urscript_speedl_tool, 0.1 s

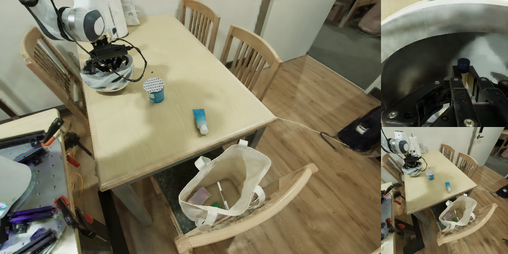R -370 529 752, -6 100 7, -86 -2 -51, 14. Camera 605, 0 78 63, 100 -1 0

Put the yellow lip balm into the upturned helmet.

speedl(in_tool([0.000, 0.000, 0.000, -0.02, 0.02, -0.02]), a=5)
rq_move(254)
